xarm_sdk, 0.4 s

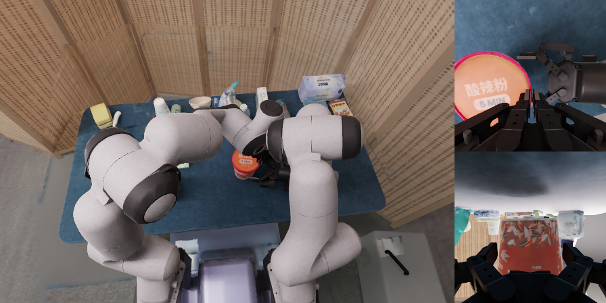R 380 -117 80, 24 95 -19, -97 25 1, 85. L 373 -135 174, 0 0 -100, -26 -97 0, 4. Camera -119 -16 1117, 49 1 -87, 1 -100 -1
right.set_servo_cartesian([379.7, -116.5, 80.3, 177.7, 78.8, -106.7])
right.set_gripper_position(849)
left.set_servo_cartesian([373.1, -135.5, 174.1, 179.8, 0.1, -15.1])
left.set_gripper_position(41)

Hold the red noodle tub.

right.set_servo_cartesian([377.4, -129.3, 88.7, 177.5, 79.0, -107.4])
left.set_servo_cartesian([374.3, -134.1, 153.6, 179.8, 0.1, -15.1])
left.set_gripper_position(2)
